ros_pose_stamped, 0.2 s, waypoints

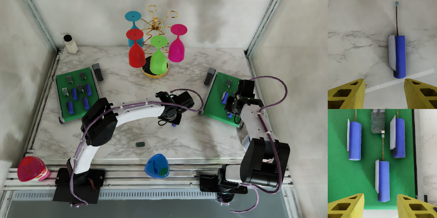R 325 -359 110, 47 -15 -87, -36 -93 -4, 34. L 280 -67 69, 34 -7 -94, -26 -97 -2, 41. Camera -175 -30 946, 49 0 -87, 4 -100 3
right_pose: {position: {x: 0.3254, y: -0.3591, z: 0.1101}, orientation: {x: 0.949, y: -0.182, z: 0.254, w: 0.028}}
right_gripper: {position: 0.0341}
left_pose: {position: {x: 0.2804, y: -0.0672, z: 0.0689}, orientation: {x: 0.976, y: -0.129, z: 0.174, w: 0.013}}
left_gripper: {position: 0.0412}

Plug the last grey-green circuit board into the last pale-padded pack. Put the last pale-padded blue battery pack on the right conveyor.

right_pose: {position: {x: 0.3252, y: -0.3560, z: 0.1099}, orientation: {x: 0.950, y: -0.180, z: 0.252, w: 0.028}}
right_gripper: {position: 0.0350}
left_pose: {position: {x: 0.2624, y: -0.0504, z: 0.0832}, orientation: {x: 0.944, y: -0.229, z: 0.222, w: 0.085}}
left_gripper: {position: 0.0416}
